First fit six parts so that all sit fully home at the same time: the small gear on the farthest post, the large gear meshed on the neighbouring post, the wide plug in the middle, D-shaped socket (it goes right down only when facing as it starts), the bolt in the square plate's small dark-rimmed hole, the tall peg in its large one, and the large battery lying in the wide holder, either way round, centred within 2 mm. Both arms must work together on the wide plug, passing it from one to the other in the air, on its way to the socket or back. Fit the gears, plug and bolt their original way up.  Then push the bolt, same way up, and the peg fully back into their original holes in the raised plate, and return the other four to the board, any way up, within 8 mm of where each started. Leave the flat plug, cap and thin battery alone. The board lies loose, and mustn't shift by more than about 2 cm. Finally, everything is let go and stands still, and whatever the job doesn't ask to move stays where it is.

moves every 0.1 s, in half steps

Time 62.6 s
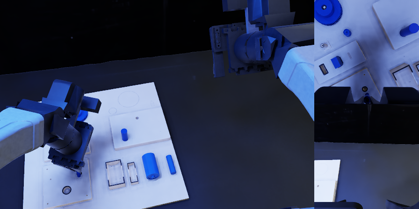C551 R544627377485568572598500521074 L455670337509595531597500474010

L497492516511498498490
L497492516509498498490
L497492516509498498490
L497492514509500498490
L499492512508500500490
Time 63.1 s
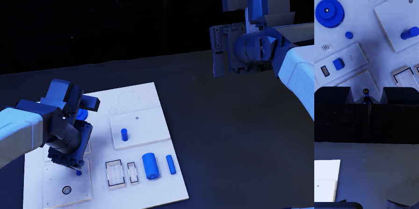C551 R544627377485568572598500521074 L455670338509594532597500475010

L501494506
L499496504
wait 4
L498504498498500500490
L498510498496500501490
L499512496
L498514498494500501490
L499518496491500502490
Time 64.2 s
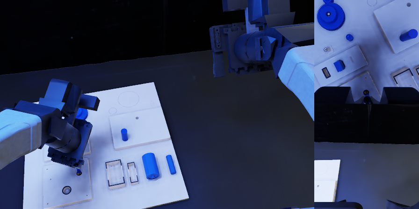C551 R544627377485568572598500521074 L455670339509593535597500474010

L498520498491500502490
L498520498491500502490
L500516498493500503490
L500514500494498501490
L502512502
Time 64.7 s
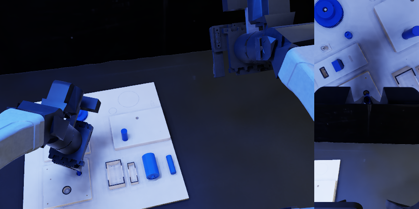C551 R544627377485568572598500521074 L455672338509594532597500474010

L501510504
L501510506
L503510507
L502510509
L503510507
L501510506
L501510504
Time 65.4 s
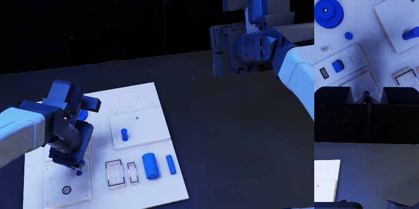C551 R544627377485568572598500521074 L455672339508594532597500474010

L501510504
L502510502
L502504500
hold
hold
